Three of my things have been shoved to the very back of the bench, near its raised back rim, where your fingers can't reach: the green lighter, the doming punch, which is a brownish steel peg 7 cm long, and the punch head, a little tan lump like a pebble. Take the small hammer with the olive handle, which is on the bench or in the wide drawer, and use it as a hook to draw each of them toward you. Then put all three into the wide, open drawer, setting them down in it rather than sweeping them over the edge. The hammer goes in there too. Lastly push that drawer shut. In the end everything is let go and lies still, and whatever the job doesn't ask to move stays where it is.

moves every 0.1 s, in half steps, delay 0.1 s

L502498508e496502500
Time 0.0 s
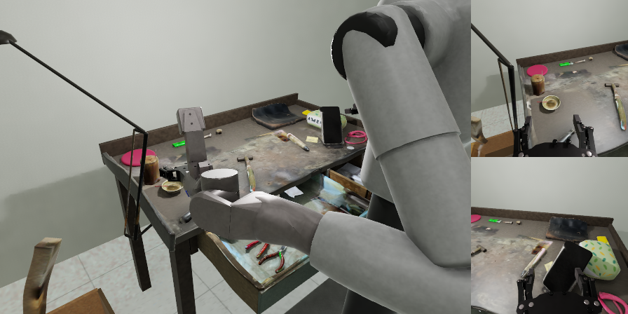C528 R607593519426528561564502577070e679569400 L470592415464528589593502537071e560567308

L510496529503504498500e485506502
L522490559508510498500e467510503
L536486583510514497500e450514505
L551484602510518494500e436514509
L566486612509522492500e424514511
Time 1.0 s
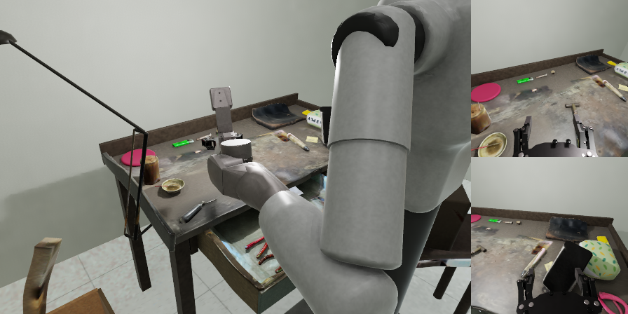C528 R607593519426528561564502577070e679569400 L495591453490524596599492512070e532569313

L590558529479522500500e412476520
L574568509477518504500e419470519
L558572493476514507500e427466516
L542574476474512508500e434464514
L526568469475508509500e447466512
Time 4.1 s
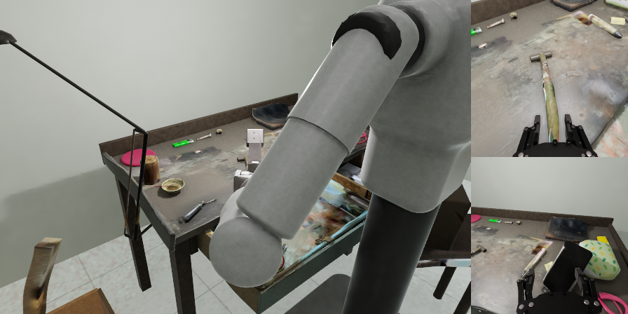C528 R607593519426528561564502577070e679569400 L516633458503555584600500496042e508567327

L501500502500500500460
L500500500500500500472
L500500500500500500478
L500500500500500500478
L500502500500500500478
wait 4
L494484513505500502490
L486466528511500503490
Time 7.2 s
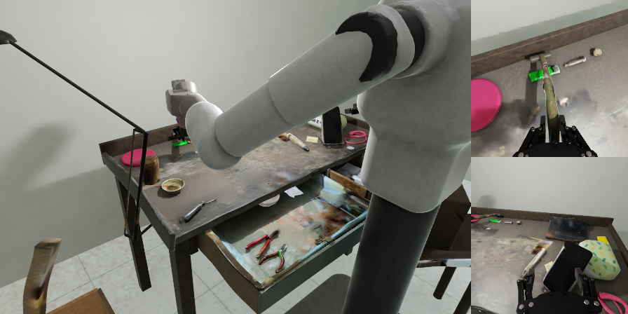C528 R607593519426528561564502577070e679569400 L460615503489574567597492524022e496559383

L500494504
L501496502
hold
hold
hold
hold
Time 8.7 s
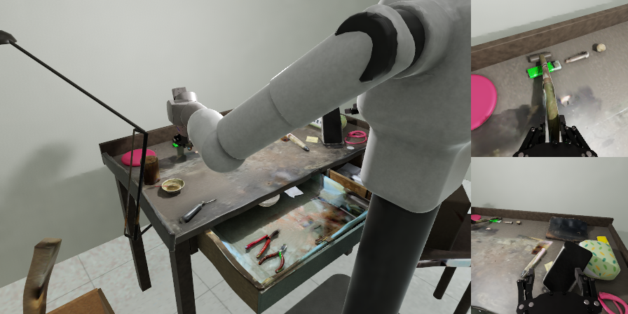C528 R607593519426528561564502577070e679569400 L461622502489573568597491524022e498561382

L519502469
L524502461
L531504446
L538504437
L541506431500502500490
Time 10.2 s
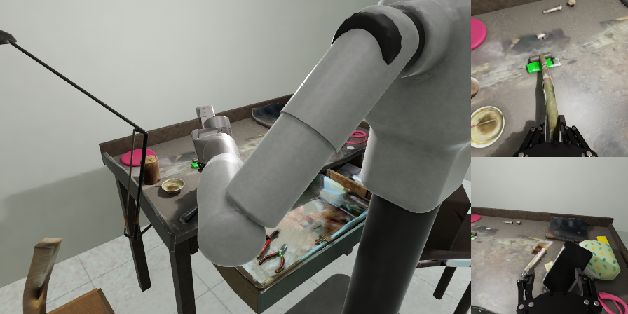C528 R607593519426528561564502577070e679569400 L486622457491572569597492521022e503566332

L544504427
L542504428
L541506426497502499490
L539506432
L536506438
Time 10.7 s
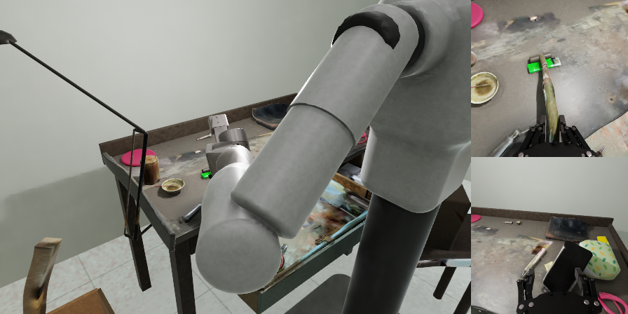C528 R607593519426528561564502577070e679569400 L495622440491572569597492521022e505557316

L527504455497502499490
L520504466
L511504482
L505504493
L501502497
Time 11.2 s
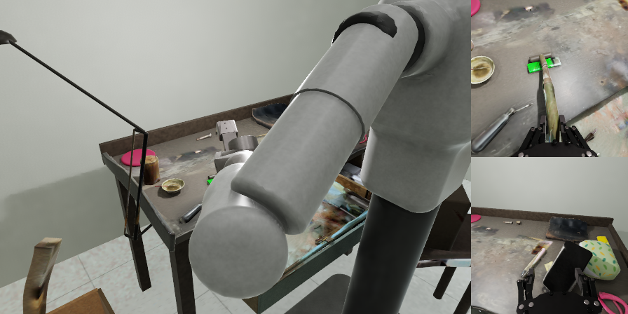C528 R607593519426528561564502577070e679569400 L500622432492573568598492520022e505550310

L501502497
L502504499
L502504499
Le494494501
hold
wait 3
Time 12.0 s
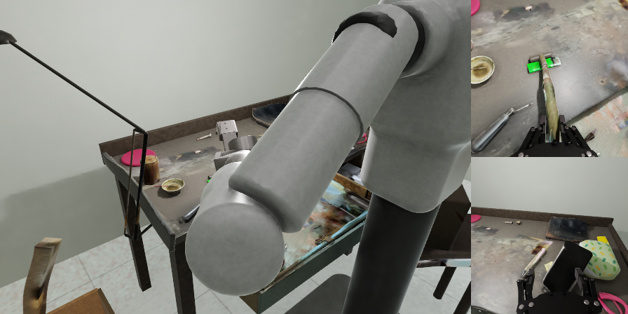C528 R607593519426528561564502577070e679569400 L500623432492573568598492520022e504549310

L494490510506500503490
L488476523516500507490
L483462547510502506490
L484458564
L476454603500502500490
L473462623496502498490
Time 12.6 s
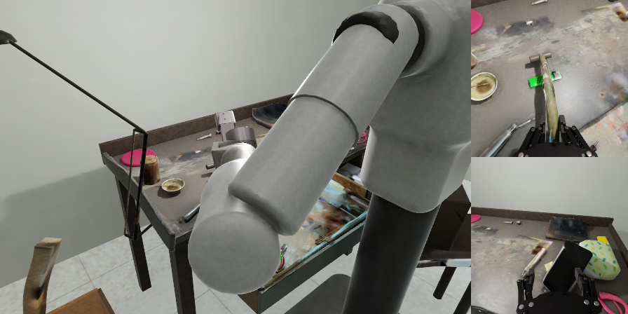C528 R607593519426528561564502577070e679569400 L497618441492571570598493519022e504555317

L471460636497504495490
L472458638496504498490
L471460636494502497490
L475462634495502496490
L472466629495500496490e466474639
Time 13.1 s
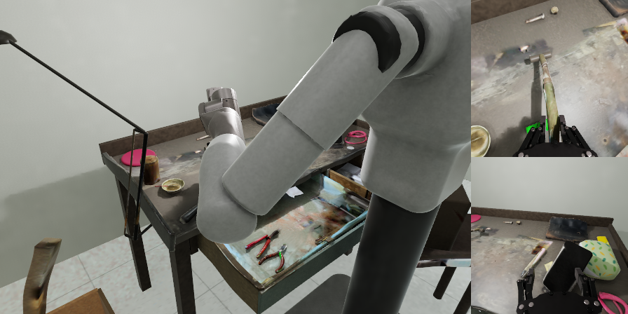C528 R607593519426528561564502577070e679569400 L492612472497577564598490516022e501569350

L472474621494498497490e468458631
L466480607496496500490
L472486596497494499490
L473492591497492499490
L476494592497492499490e506450596
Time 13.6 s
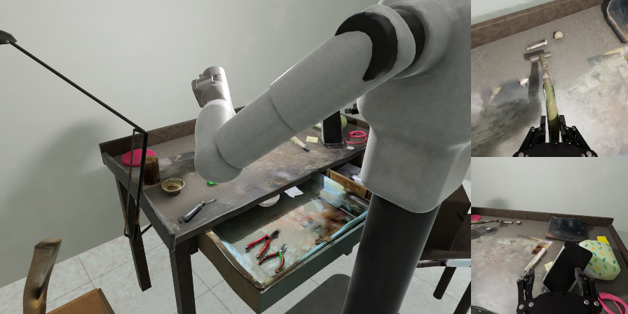C528 R607593519426528561564502577070e679569400 L486609498499580560597487520022e497562380

L476496587497490499490e508442592
L471496583498490501490
L478494563498492501490
L482494542498494501490
L490494522
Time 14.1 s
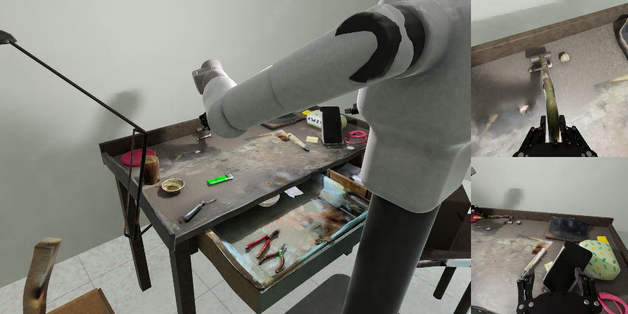C528 R607593519426528561564502577070e679569400 L482610517496582557595486527022e501551400

L493494508
L496494505
L496492505
L496492505
L498494504
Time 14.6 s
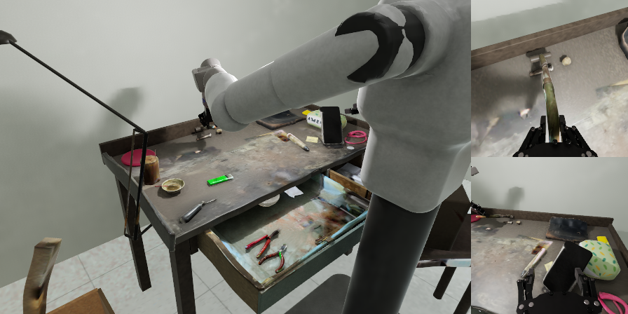C528 R607593519426528561564502577070e679569400 L481610518495582557595486528022e502549403

hold
hold
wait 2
L500520500
L497542499
L501548490
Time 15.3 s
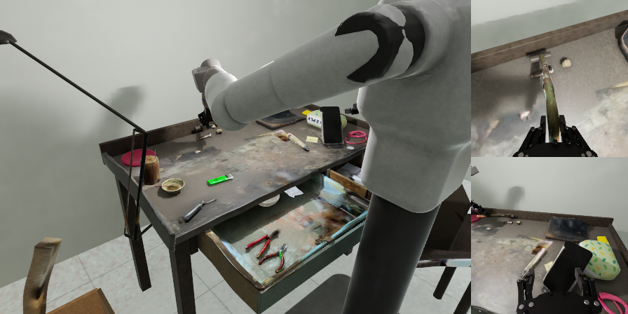C528 R607593519426528561564502577070e679569400 L481611519495581558595487527022e502549403

L507540484
L511522480
L513510474
L515504462499502498490
L517504453499504498490
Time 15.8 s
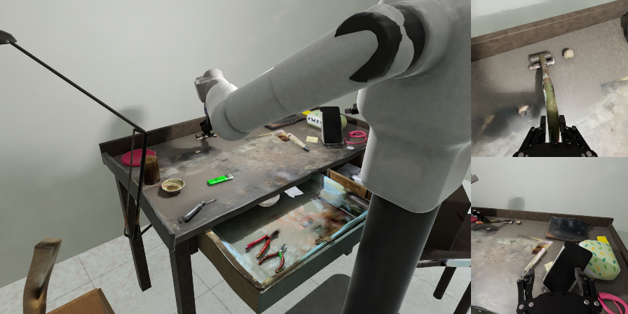C528 R607593519426528561564502577070e679569400 L483616515495582557595487527022e502553398

L518506435500506500490e466524427
L522506421500508500490e461520414
L520508410498510501490
L524508408499512498490
L524506408499510498490
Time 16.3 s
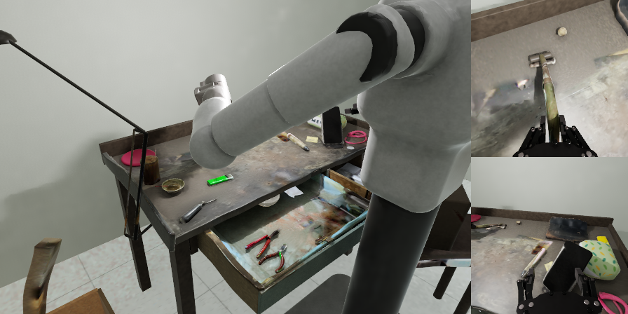C528 R607593519426528561564502577070e679569400 L487616498498581558597487521022e494558380

L524506408497510499490
L527506409500510500490
L527506409500508500490e475480411
L529506410e479474415
L529506410
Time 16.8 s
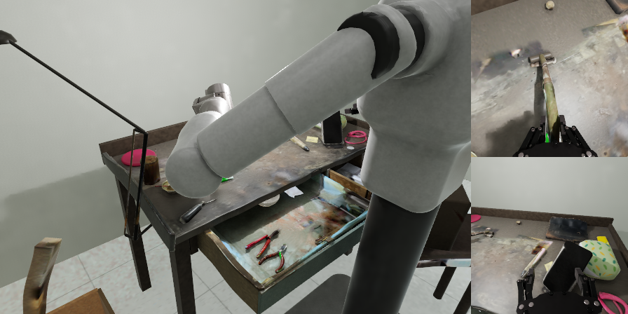C528 R607593519426528561564502577070e679569400 L493617476503581559598487513022e489558357

L537506410
L538506412
L532504422
L528504431
L520504450
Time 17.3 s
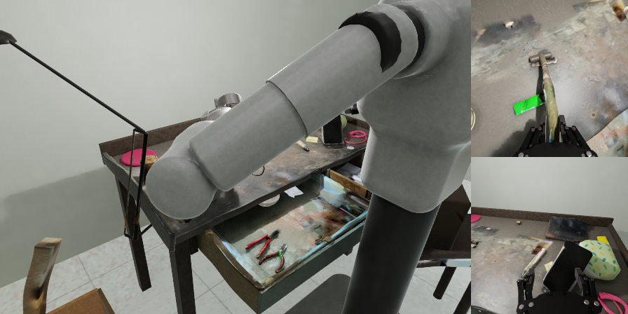C528 R607593519426528561564502577070e679569400 L501617456503581558598487513022e488552339

L514504464
L506502483
L502502492
L501502497
hold
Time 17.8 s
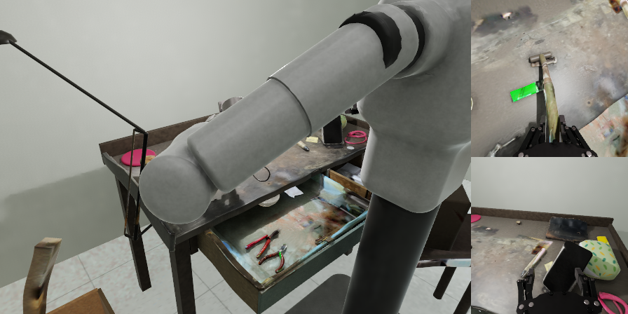C528 R607593519426528561564502577070e679569400 L504617450503581558598487513022e488550334

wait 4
L494488510506502503490
L490474519515502506490
L486470549516504507490
L483476572513506506490
L480488603515508506490
L476502619515510506490
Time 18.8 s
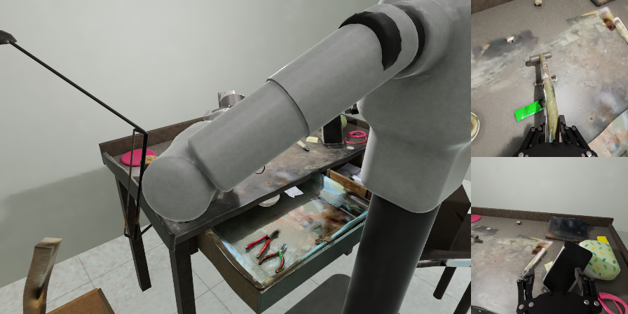C528 R607593519426528561564502577070e679569400 L501613461502575566599491508022e488552339

L477508626514512504490
L475506627514512504490
L471506622512508505490
L469506619509506504490
L470506605504506502490
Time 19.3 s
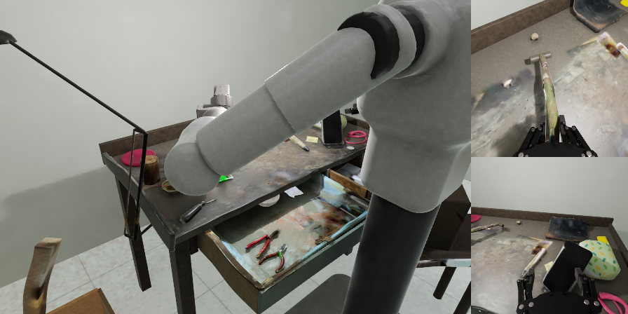C528 R607593519426528561564502577070e679569400 L495615492506567574600493497022e490558363

L467504592
L464502587
L464500587498500501490
L464500582
L462498579498500501490
